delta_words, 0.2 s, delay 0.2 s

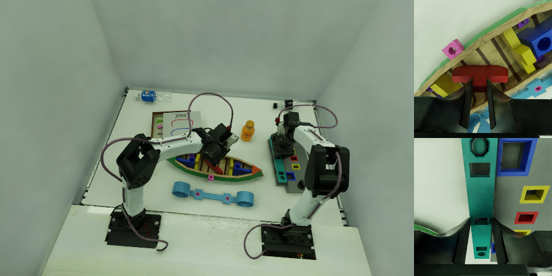R 359 890 509, 0 97 25, 100 0 0, 36. L 54 868 463, 30 91 27, 69 -2 -72, 22. Camera 944, 2 83 56, 100 -2 0

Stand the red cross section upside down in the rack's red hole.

R right 0 close 36 L left 3 up 38 tipaway 1 ccw 18 tipleft 1 close 22
